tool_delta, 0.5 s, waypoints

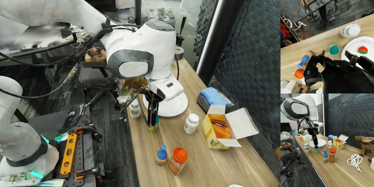R 48 469 359, 0 100 0, 16 0 99, 80. Camera 549, 0 69 72, 100 0 0

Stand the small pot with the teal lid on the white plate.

R497502530500500500501
